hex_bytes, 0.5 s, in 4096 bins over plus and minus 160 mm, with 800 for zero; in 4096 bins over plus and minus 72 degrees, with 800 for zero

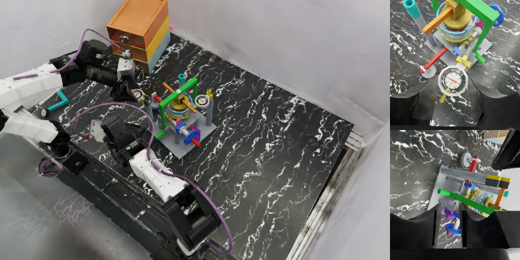R -181 919 558, -20 65 74, 24 -70 68, 30. L -194 897 702, 87 49 -2, -2 0 -100, 48. Camera 1105, 1 85 53, 100 -1 0

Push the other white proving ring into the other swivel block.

800800800800800800A9B7F57F37EE8048017FE507
